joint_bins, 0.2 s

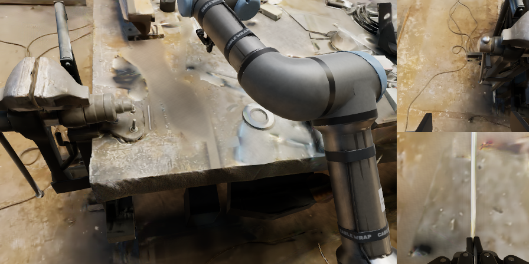R joints -87 -145 -42 -79 90 1, 860 -397 60, 6 0 -100, 3 -100 0, 6. L joints -43 -53 -111 -85 70 41, 374 379 375, 48 1 -88, 2 -100 0, 88. Camera 75 -2 712, 52 -29 -80, -30 -94 15

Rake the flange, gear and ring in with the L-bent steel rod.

128 125 133 123 128 128 0 128 128 128 128 128 128 255
